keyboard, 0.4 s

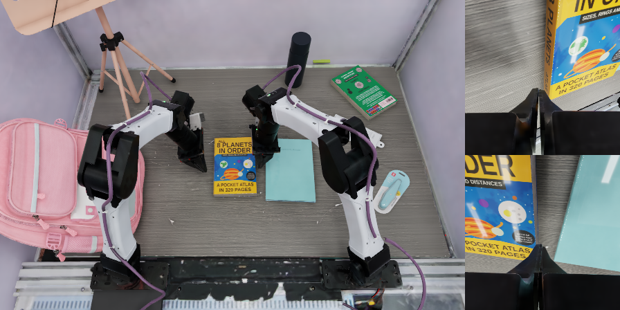R 62 910 487, -13 99 -1, 99 13 2, 0. L -109 917 481, 41 91 -2, 91 -41 2, 0. Camera 967, -2 87 49, 100 2 0

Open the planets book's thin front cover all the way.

R> d1 f1 L> w1
